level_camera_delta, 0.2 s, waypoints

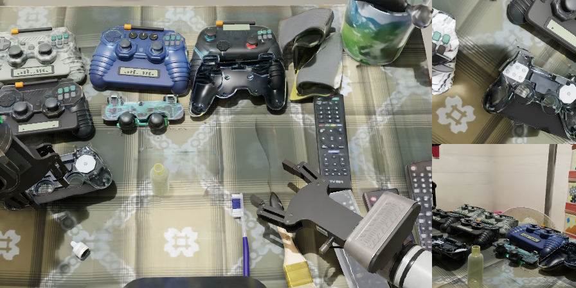R 112 809 327, -70 34 63, 66 -1 75, 66. L -201 769 301, 24 97 -3, 77 -17 61, 40. Camera 873, 3 90 44, 100 -3 0

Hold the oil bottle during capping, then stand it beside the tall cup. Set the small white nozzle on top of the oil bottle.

R476509488499493500500 L514502486485491495498
